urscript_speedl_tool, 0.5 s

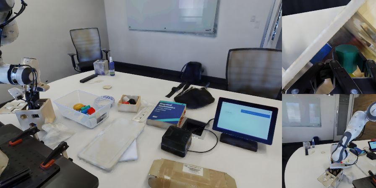R -652 576 869, -14 97 -18, -73 2 69, 38. Camera 642, -1 45 89, 100 3 0

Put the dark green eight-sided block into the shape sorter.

speedl(in_tool([0.001, -0.001, -0.001, 0.00, 0.00, 0.00]), a=5)
rq_move(254)
